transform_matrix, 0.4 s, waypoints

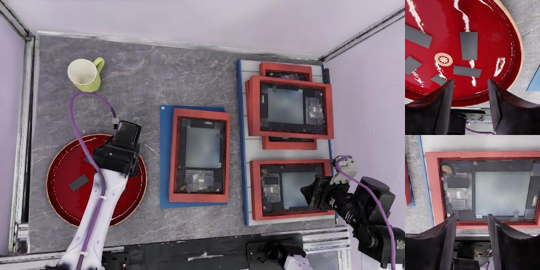R 241 -327 224, 49 1 -87, 1 -100 -1, 39. L 303 234 80, 6 5 -100, -5 -100 -5, 44. Camera 307 171 900, 13 -23 -96, -1 -97 23
right matrix: 0.871 0.013 0.490 0.241 0.007 -1.000 0.013 -0.327 0.490 -0.008 -0.871 0.224; gripper: 0.039
left matrix: 0.997 -0.048 0.065 0.303 -0.051 -0.997 0.051 0.234 0.062 -0.054 -0.997 0.080; gripper: 0.044

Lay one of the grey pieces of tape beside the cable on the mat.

right matrix: 0.870 0.017 0.492 0.241 0.010 -1.000 0.016 -0.326 0.493 -0.009 -0.870 0.224; gripper: 0.040
left matrix: 0.997 -0.063 0.045 0.309 -0.063 -0.998 0.007 0.240 0.044 -0.010 -0.999 0.082
